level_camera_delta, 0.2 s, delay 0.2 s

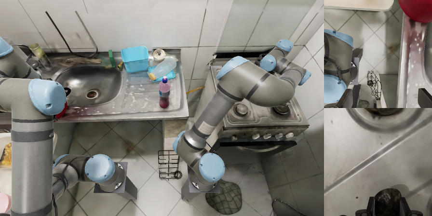R 640 923 757, 0 100 0, 53 0 85, 35. L -396 581 354, 0 100 7, -8 -7 99, 88. Camera 981, 0 85 53, 100 0 0

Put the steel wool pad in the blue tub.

R495495505500498500465 L500500500500500500499
